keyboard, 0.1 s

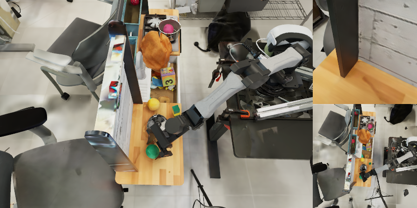R -14 873 214, -75 50 -43, -49 0 87, 74. Camera 1033, 0 89 45, 100 0 0

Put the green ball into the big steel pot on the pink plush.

> a2 f3 s1
